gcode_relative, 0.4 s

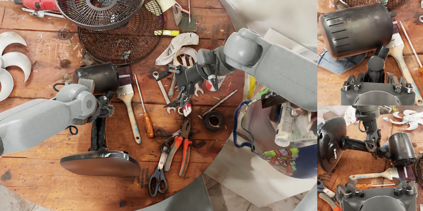R 480 -140 180, 3 69 -72, 100 -3 0, 89. L 515 49 57, 19 -16 -97, -41 -91 7, 46. Camera 162 -40 1202, 27 -8 -96, -28 -96 0

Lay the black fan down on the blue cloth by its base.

T1 G91 G1 X0.0 Y0.0 Z0.0 A0.0 B0.0 C0.0 S89.4
T2 G91 G1 X-5.3 Y9.6 Z17.6 A-1.3 B-4.9 C1.7 S0.0
